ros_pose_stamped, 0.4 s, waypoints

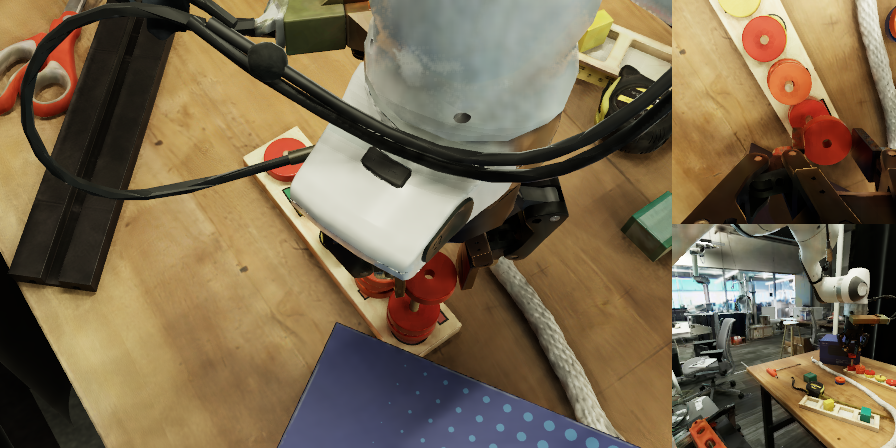R 718 25 87, -3 1 -100, -82 57 3, 36. Camera 911 149 571, -31 -35 -88, -75 66 0
pose: {position: {x: 0.7178, y: 0.0248, z: 0.0869}, orientation: {x: 0.462, y: -0.887, z: -0.011, w: 0.009}}
gripper: {position: 0.0357}

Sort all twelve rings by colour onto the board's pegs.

pose: {position: {x: 0.7236, y: 0.0229, z: 0.0811}, orientation: {x: 0.455, y: -0.890, z: 0.001, w: 0.003}}
gripper: {position: 0.0000}
